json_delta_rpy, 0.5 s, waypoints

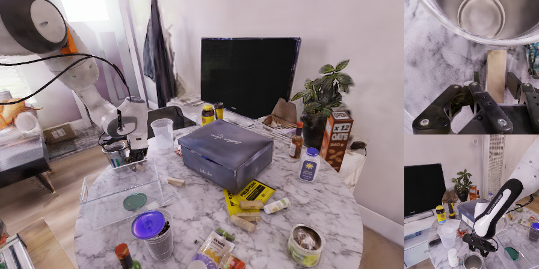R 518 321 20, -8 24 -97, 96 29 0, 44. Camera 151 -423 575, 66 58 -47, 63 -77 -7

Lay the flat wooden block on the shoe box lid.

{"arm": {"position": {"x": 4.2, "y": 2.8, "z": -2.0}, "rotation": {"roll": 0.3, "pitch": -0.2, "yaw": 0.1}}}
